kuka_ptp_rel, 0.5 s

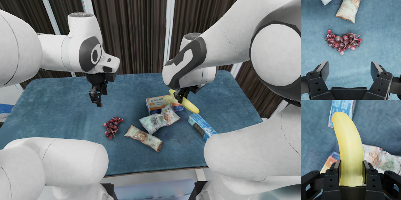R joints -8 -16 26 -158 7 149 103, 397 -147 165, 12 -3 -99, -68 73 -10, 31. L joints -6 -40 -3 -162 -1 122 45, 317 210 248, 1 2 -100, -99 12 0, 64. Camera -205 21 749, 71 -1 -70, -2 -100 0

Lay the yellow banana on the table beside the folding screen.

R: PTP_REL {A1 -5.70, A2 4.07, A3 -1.06, A4 3.50, A5 -9.05, A6 -0.47, A7 3.15}
R: GRIP(12.1)
L: PTP_REL {A1 -3.52, A2 3.30, A3 -1.77, A4 -2.24, A5 -1.56, A6 5.42, A7 0.96}
L: GRIP(64.0)
